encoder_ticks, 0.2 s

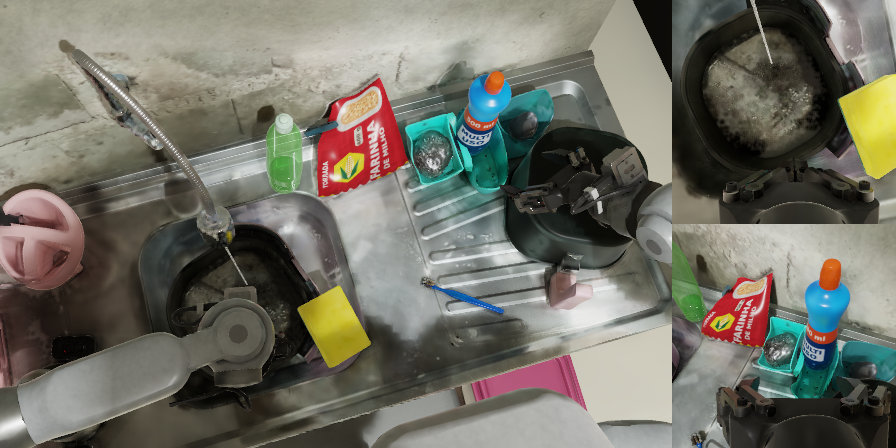R joints 8 -18 -47 127 90 -40 -1, 421 -352 216, 59 24 -77, 37 -93 -1, 89. L joints -23 -41 75 -130 -155 17 -78, 282 117 90, 9 -2 -100, -17 -99 0, 0. Camera 123 40 1238, 28 -8 -96, -28 -96 0
2134,1846,1511,3488,3077,1589,2041,89,1784,1583,2904,571,281,2236,1164,0

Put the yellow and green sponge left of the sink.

2134,1846,1511,3488,3077,1589,2041,89,1784,1580,2905,569,283,2233,1164,0
